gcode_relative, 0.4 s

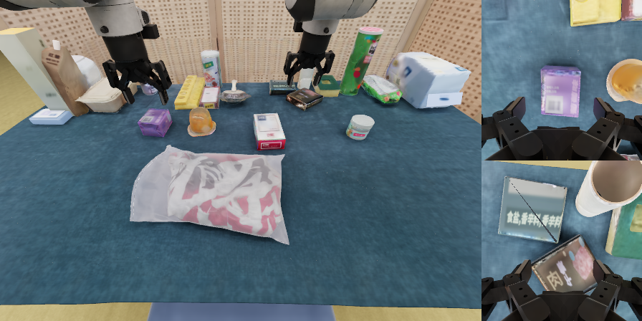R 737 -221 59, 13 3 -99, 7 -100 -2, 78. L 584 233 89, -1 0 -100, -10 -100 0, 85. Camera 113 -12 337, 70 0 -71, -1 -100 -2

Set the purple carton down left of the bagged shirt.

T1 G91 G1 X19.6 Y0.8 Z-11.6 A-1.1 B1.2 C7.9 S84.8
T2 G91 G1 X-0.7 Y-0.2 Z-39.9 A0.1 B-0.3 C-0.5 S84.9
